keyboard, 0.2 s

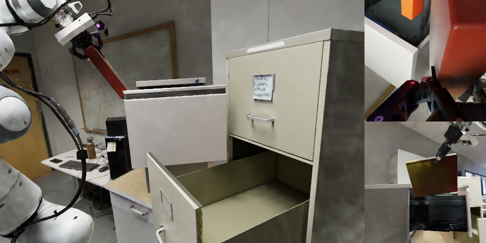R -357 -110 880, 29 70 65, -83 53 -20, 35. Camera 675, -1 21 98, 100 6 0

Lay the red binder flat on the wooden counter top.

> a14 f21 w13 k1 x35
